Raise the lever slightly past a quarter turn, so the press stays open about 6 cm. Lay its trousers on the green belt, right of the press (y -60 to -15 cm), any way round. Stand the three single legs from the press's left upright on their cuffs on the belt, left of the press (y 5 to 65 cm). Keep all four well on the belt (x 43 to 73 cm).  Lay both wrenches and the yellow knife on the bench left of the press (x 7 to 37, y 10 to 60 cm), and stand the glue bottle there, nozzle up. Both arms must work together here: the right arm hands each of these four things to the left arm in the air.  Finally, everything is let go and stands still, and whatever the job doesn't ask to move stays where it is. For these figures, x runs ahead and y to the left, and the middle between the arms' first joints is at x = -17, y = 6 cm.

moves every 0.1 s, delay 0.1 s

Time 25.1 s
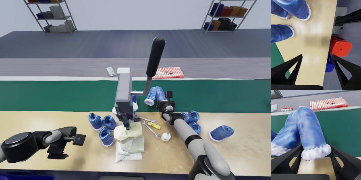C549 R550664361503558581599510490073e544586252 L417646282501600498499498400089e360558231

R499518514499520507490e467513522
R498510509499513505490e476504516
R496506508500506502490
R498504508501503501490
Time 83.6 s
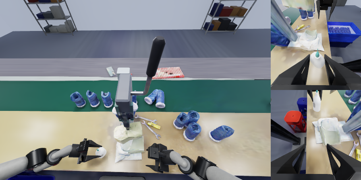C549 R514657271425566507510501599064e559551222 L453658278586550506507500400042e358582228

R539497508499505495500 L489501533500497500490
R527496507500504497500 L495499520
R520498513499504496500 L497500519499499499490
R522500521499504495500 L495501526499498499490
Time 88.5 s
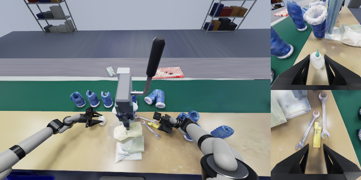C549 R539678319457589518537500593042e547571249 L440670331584549521524500403042e375603245

R500506501
R499506501
R499506501
R498505501
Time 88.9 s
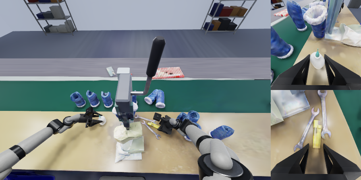C549 R539681319457589518540500592042e546573250 L441670331584549521524500403042e375603245

R498505501
R498506502
R498506502
R497506500
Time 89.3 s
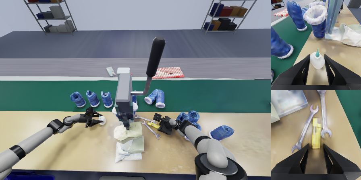C549 R540683320458589519541500591042e545575250 L441670331584549521524500403042e375603245

R497505500
R498505500
R500500500
hold
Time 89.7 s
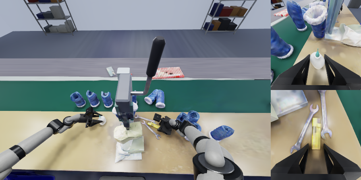C549 R540684320457588519540500592044e545576251 L441670331584549521524500403042e375603245

hold
R499498499
R500498498
R500498499
hold
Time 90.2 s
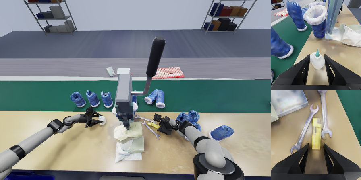C549 R540684320457588519540500592044e545576251 L441670331585549521524500403042e375603245

hold
R499501498
R499500498500500500460 L501500500500500500531
R500500499500500500460 L500500500500500500531
R501498499500500500470 L500500500500500501529
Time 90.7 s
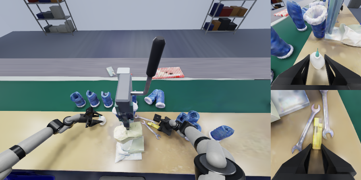C549 R539684318456588518539500592025e545576250 L440671330584550521524500403062e375603245

R501498500500501500476 L502496502501500500509
R500498500500501500476 L502493504
R501499501500501500476 L501495503
L501496502
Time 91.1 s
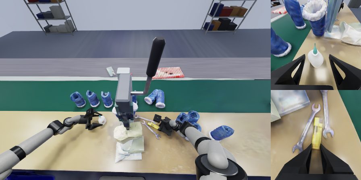C549 R539684318457588519540500592025e546575250 L440672329584551520524499403071e375603245

L501496502
L501497502
R500493500 L494495500
R501488499 L489492498
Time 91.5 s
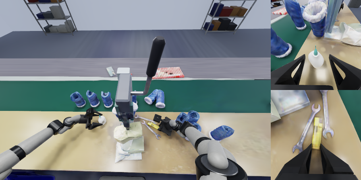C549 R539682318457588519540500592024e547573249 L439671329584551520524500403071e373602244

R502477498 L478487494
R504470497 L472483492
R502469487501498501490 L476483483499502501500
R500471478501497502490 L485486475499503502500
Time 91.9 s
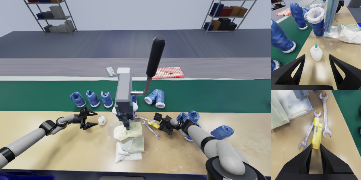C549 R539673316456588518539500592024e549567246 L431665327583551521524500403071e368597241

R500481477 L494489476499503501500
R498485477501498502490 L500493474499502502500
R495488473502496502490 L506493469499502503500
R493488470502495503490 L510492464499504503500
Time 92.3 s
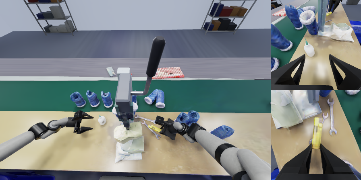C549 R537668305453587516536502593024e553558239 L432661315583553516519501402071e362589236

R497489471502496502490 L507493466499503504500
R496491470502496502490 L505494467499503505500
R494492469501496503490 L507494466499503505500
R494494469501495503490 L506494466500503505500
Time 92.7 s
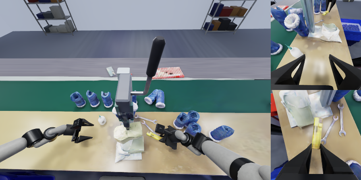C549 R534665293449585514531502595024e556553231 L436658301581557512514500401071e358580231

R495495469502495503490 L506494465500504505500
R495497469502496502490 L506494466499504504500
R493498468501496502490 L507494467499503504500
R490499469501495503490 L508494466500503505500
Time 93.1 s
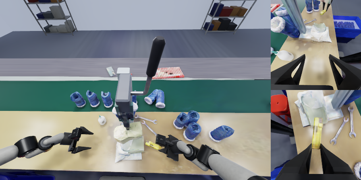C549 R532664280446583512526502597024e557550225 L439655287579561507509500400071e356573227

R489499470502495504490 L508494466500504505500
R483500474502495504490 L515495472500504505500
R475501478501494503490 L522497476500504505500
R471500483501494504490 L527496478500505504500
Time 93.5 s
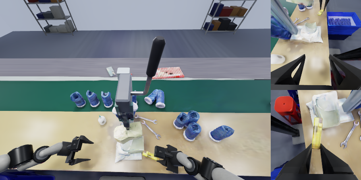C549 R525664269441580510520502598024e558549222 L444653275575567503503501400071e356569225

R469500491501494504490 L532497485499505504500
R467501496501495503490 L535499493500504504500
R464501498501495503490e501508506 L539499496500504503500e512517525
R464502497501494503490e501509506 L540504495500504502500e515520528
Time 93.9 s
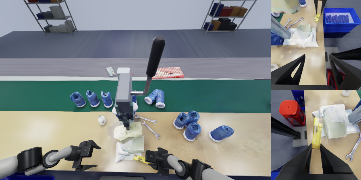C549 R510663268436577507512501599024e558551224 L459653269571571497496499400071e359575231

R467502500501496503490 L537508501501503502500
R470503499500496502490 L533510503
R477501501501496502490 L523508499
R482500503 L517511497
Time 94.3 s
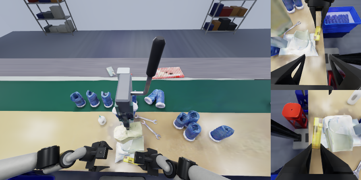C549 R501664267434575504508501600024e558553226 L470654270570571497494501400071e364582238

R484500502 L514514498e511511513
R482500501 L514514498e512510513
R484499502 L512509499
R488500502 L511505503
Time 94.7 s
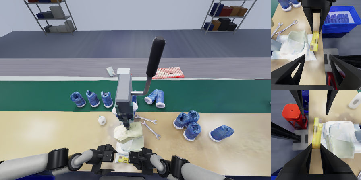C549 R496665267434575504507500600024e557554229 L475659268570572496494500400071e367586241

R490499502501499501490 L508506501
R491499502 L506506500
R492499502 L505506499
R492499502 L504506499
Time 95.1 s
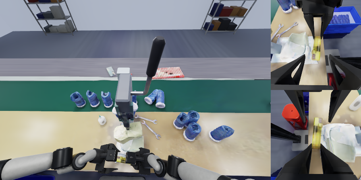C549 R493665267434575504506500600024e556555230 L477660269570571496494500400071e369589243

R493499503 L504506500
R492499503 L504507500
R493499502 L503505500
R495499502 L501504500
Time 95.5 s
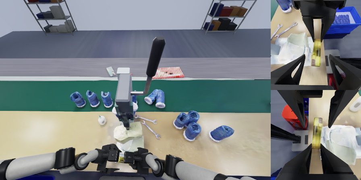C549 R491665268434575504506500600024e556555231 L479662268570571496494500400071e370590243

R498499502 L500503500
R498499502 L500503500
R498499502 L500503500
R498499502 L500503500
R498500501 L500502500
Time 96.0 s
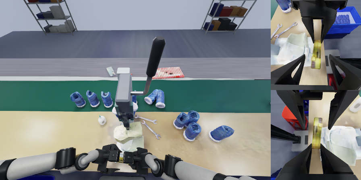C549 R491665268434575504506500600024e556555231 L479662268570571496494500400071e371591244

R499500501
hold
hold
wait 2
L500500500500501500460
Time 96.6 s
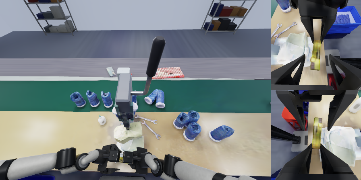C549 R491665268433575504506500600024e556555231 L479662268570572496495500400071e371591244

L500500500500501500460
L500500500500501500460
L500499499500500500462
L501499499499500500474
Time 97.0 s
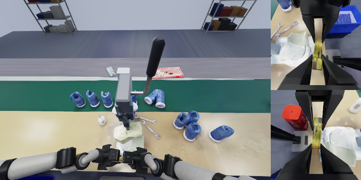C549 R490665268433574504506500600024e556555231 L479663269569572497495501400026e371591244

L501499499499500500475
L500500499500500500475
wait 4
R500500500500499501522
R500500500500499500522
R500500500500500500520
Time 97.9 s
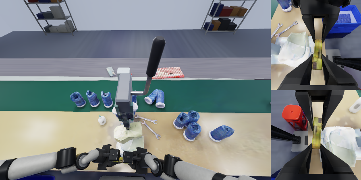C549 R490664268433574504506500600042e556555231 L479663269569572496495500400026e371591244

hold
hold
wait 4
R506497499 L494500501
R512494499 L487500501
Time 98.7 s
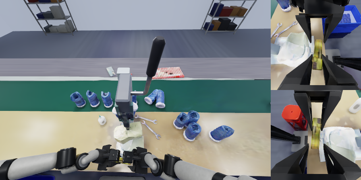C549 R491664268433574504506500600044e557554229 L478663269569572497495500400026e369589242

R523488499 L474500501500499498490
R531484499 L465499500
R525490499 L472501500
R526493500500502499500 L473501501500499499490
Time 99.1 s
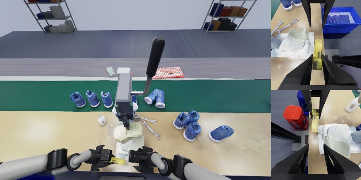C549 R500660269433574505507499600044e558551224 L467664269570571497497499400026e365584238

R529492501499504500500 L472497501500500497490
R537491502499506499500 L461501502500499498490
R539493505500509499500 L460502502500499499490
R536494506500510500500 L459503503500498499490
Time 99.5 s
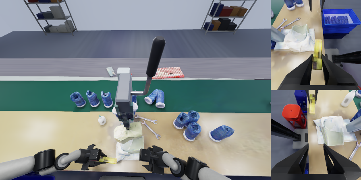C549 R512657269434575509514500599044e559548219 L457662270574567498497500400026e360577232

R537497507500511500500 L459503502500498499490
R533498512500512500500 L461504506500498498490
R529498518500513500500 L462505511
R525500518499512500500 L465506512499498498490
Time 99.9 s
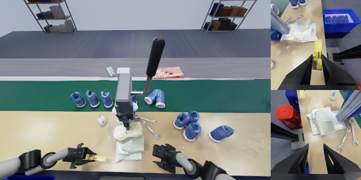C549 R525655274437575520530499595044e559547216 L442663273576565500498501400026e358572228

R518503524499512500500 L473507518499498497490
R512506530499512500500 L479509525499498497490
R506507532499511500500 L483509529499498497490
R501508534500511499500 L491508530499499496490
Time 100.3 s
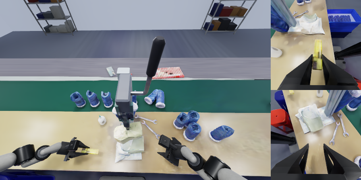C549 R531656285440575529544500590044e559549219 L432666283578563502501501400026e358574229

R498510535500512499500 L494510531499499496490
R496510536500511500500 L497509532500499496490
R495512534500511500500 L498510531500499496490
R496515533499511499500 L497511531499499497490
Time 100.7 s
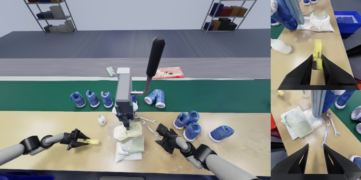C549 R530661300447575539560500580044e558554227 L428670298580560503503501400026e361583234

R494516529499510500500 L497511529499499497490
R495510519500506500500 L501506518500499497490
R496513511499506500500 L503510508
R499516509499506499500 L502515503
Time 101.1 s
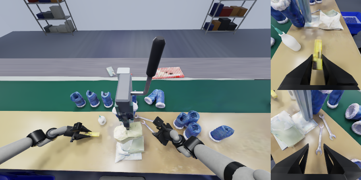C549 R529664307451575543566500575044e557559232 L427673305581558505505501400026e364589237

R498516509500506499500 L501518501
R496512507500504500500 L501514501
R498510506499504500500 L501510501
R500508506500504500500 L501508501
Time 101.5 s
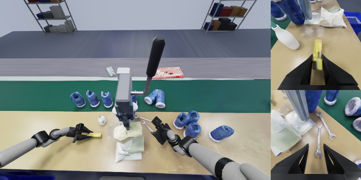C549 R528669310453576546570500571044e556562235 L427678306581558505506500400026e366593238

R499506505500503500500 L501507500
R499506504 L501507500
R499505505500502500500 L501506500
R500505505500503500500 L500506501
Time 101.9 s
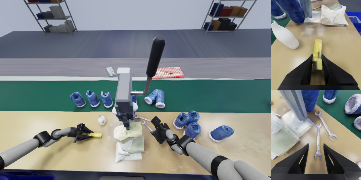C549 R527671312454576547572500570044e556564237 L428681306582558505505500400026e367596239

R500506504500503500500 L500506500
R501504503 L501504499
R501502502 L501502499
hold
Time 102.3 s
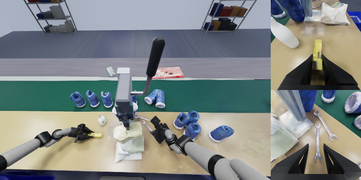C549 R527673312455576548573500568044e555566238 L428682307582558504505500400026e368597239

hold
hold
hold
hold
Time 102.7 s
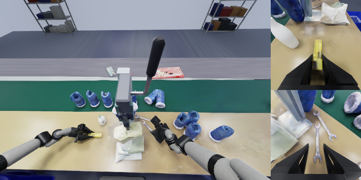C549 R527673312455576548573500568044e555566238 L427682307582558504505500400026e368597239

R501503500500500499485
R502505499500500499485
R503507498500499500491
R503507498
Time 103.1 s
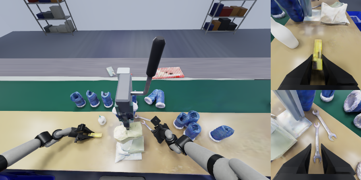C549 R528675312457576548574500567028e555567238 L428682307582558504505500400026e368597239

R502507499
R498504499
R497504499
R498505498
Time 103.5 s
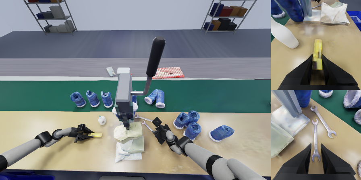C549 R530677312458577548575500566028e555569239 L428682307582558504505500400026e368597239

R499506498
R499507498
R499505499500497501500
R498505499500497501500
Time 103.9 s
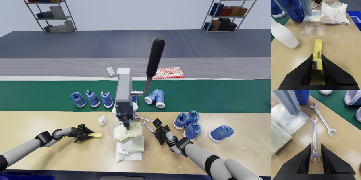C549 R531680312457577548574500567028e555571239 L428682307582558504505500400026e368597239

R497506499
R496505499
R496506498
R497505500
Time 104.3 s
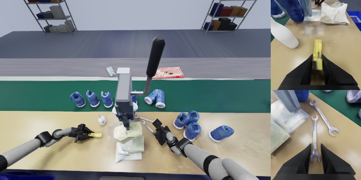C549 R531682312457577548574500567028e554572240 L428682307582558504505500400026e368597239

R497505499
R496505499
R496505499
R500500500500500500500
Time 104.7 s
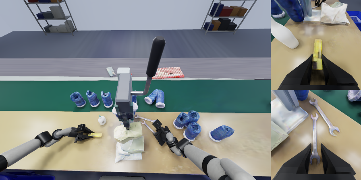C549 R531683312456576547574500568028e554574240 L428682307582558504505500400026e368597239

R500500500
R499499500
R500498499
R500497499
R500498499
R500500498
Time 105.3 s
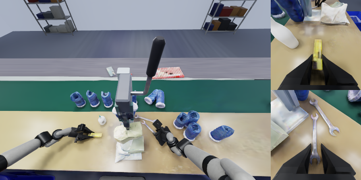C549 R531683312456576548574500568029e554574240 L428682307582558504505500400026e368597239

R500500497
R500500498
R500501498500499500471 L500501500500500500530
R500502498500499500471 L500501500500500500530
R500501499500499500484 L500500500500500499527
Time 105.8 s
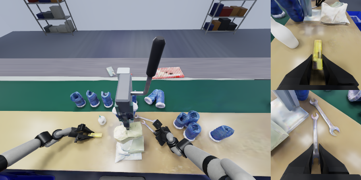C549 R531683312456576548574500568013e554574240 L427682307582558504505500400047e368597239

R499500500500500500488 L500500499499500499508
R499492499500500500488 L498493500
R500484499500500500488 L498486500
R503471496 L496473497
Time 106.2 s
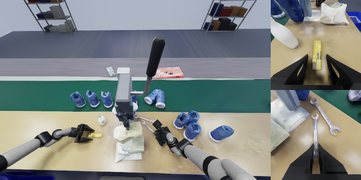C549 R531682310456577546573501568013e555571238 L427681306582557503504499400054e367595239

R506460495 L496463496501500501500
R508465483501495500490 L500466488501500503500
R509473474502491500490 L506474480501500504500
R506480467501488500490 L511481473500500503500
